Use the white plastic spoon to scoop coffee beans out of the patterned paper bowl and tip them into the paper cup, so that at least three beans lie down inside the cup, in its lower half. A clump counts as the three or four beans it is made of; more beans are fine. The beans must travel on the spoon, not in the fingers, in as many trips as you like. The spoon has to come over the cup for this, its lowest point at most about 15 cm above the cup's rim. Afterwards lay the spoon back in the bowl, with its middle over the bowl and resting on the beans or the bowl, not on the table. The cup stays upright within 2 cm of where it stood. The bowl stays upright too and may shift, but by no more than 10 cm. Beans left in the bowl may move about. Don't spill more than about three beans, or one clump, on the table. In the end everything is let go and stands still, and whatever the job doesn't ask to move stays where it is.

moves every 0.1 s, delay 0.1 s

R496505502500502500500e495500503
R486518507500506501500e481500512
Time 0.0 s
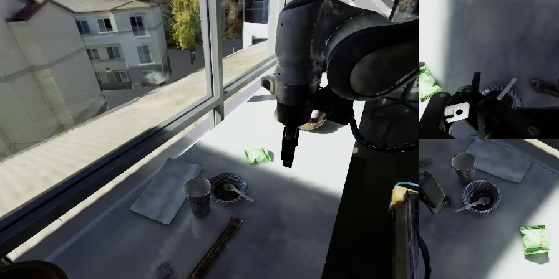C534 R548592361510599508461511409087e647486315

R471539514500513503500e461501524
R456563521499519505500e439506539
R448585526499525505500e420513551
R445601528498528505500e409524560
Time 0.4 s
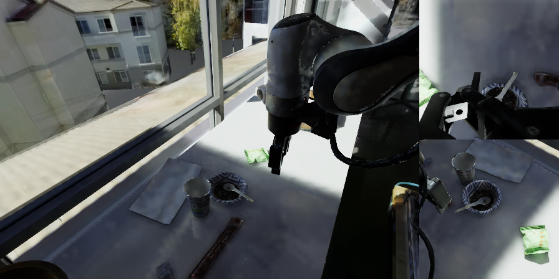C534 R542603363506600507450509414087e638487320

R447609525497529505500e407534563
R453606518496528505500e414541560
R462592514496524504500e430542551
R472565510497518503500e451534537
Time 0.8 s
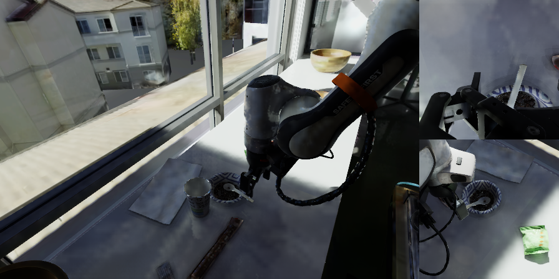C534 R530637369502600501426502433087e614494336

R479535508499511502500e472522522
R485512507500506502500
R489499507501503502500
R492495506501502502500
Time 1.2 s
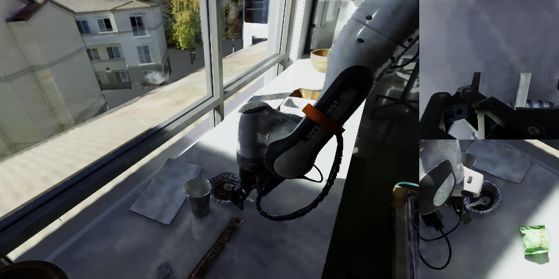C534 R526647369501600499421500439087e605501343

R494496505
R496497505
R497497504
R498498503
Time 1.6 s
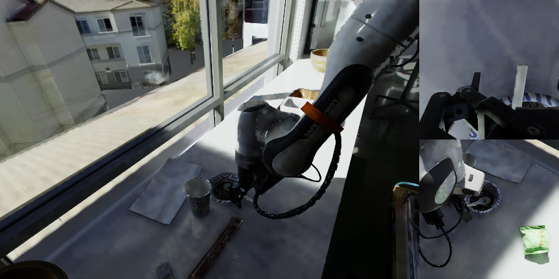C534 R525646370501600499420500440088e605501343

hold
hold
hold
hold
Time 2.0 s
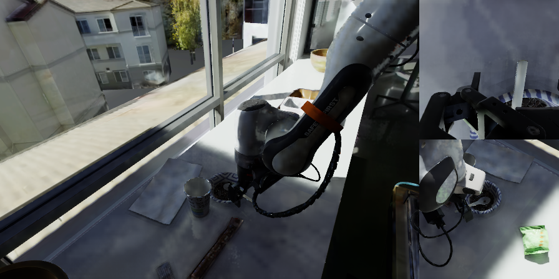C534 R524646371500600500420500441088e605501343

R500500499500500500460
R499499498500500500460
R499499498500500500460
R499500498500500500460
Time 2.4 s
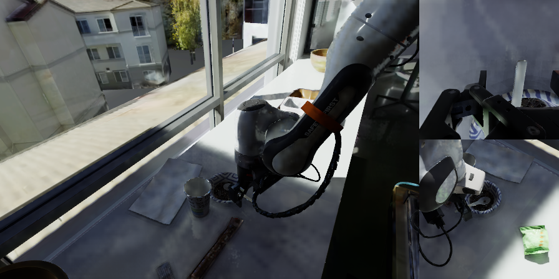C534 R524646370500600500420500441071e605501343

R500500499501500500460
R500500500501500500460
R500500499500499500460
R500500499500499500462
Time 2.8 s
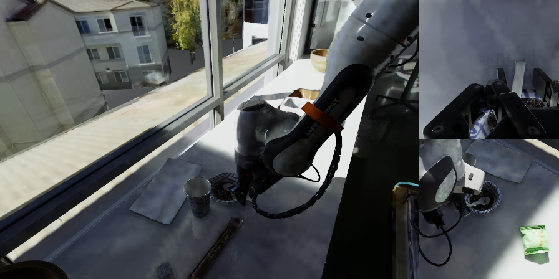C534 R524646370500600500420500441034e605501343

R500500499500499500471
R501500499500500500480
R503490496495499496489
R506481492490498492489
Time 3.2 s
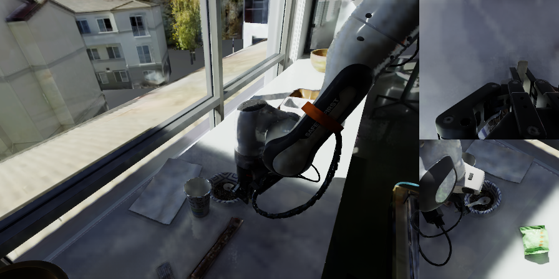C534 R524646370500600500420500441011e606501343

R508471489484496487489
R508464489480496485490
R506463490478496485490
R505466489476496485490
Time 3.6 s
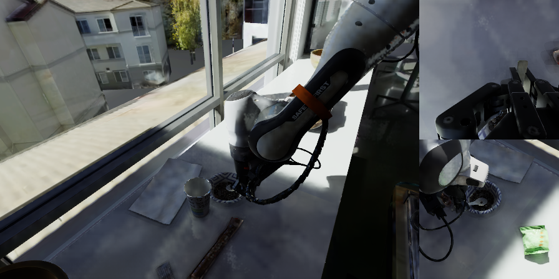C534 R527639368512599489421503439011e606501344

R502472488475495484490
R499479488475495484490
R495486489475496484490
R493491490475496484490
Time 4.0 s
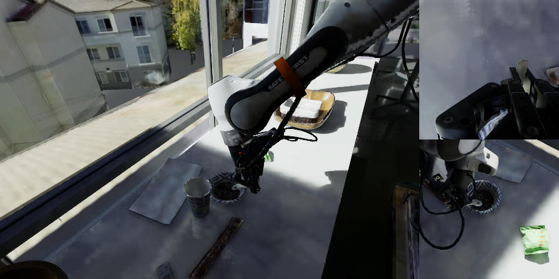C534 R530629366529591472424504435011e604504347

R490500494479498488490
R487506497483499493490
R485509500487500496490
R485507502489500497490
